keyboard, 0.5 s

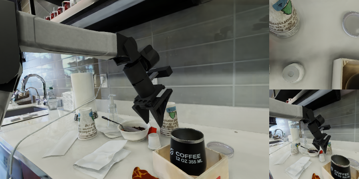R 50 149 421, 45 84 29, 60 -5 -79, 59. Camera 272, -1 9 100, 100 7 0

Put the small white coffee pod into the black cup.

> a11 f21 w18 k1 q3 j2 x2
